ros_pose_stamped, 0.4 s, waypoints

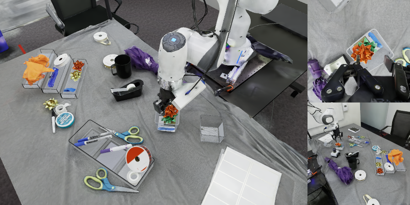R 498 87 117, -4 -4 -100, 100 6 -4, 60. Camera 898 481 852, -40 -48 -78, -77 64 0
pose: {position: {x: 0.4982, y: 0.0874, z: 0.1172}, orientation: {x: -0.686, y: -0.727, z: 0.028, w: 0.002}}
gripper: {position: 0.0603}

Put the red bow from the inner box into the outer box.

pose: {position: {x: 0.4820, y: 0.0798, z: 0.1029}, orientation: {x: -0.791, y: -0.611, z: 0.000, w: 0.001}}
gripper: {position: 0.0596}
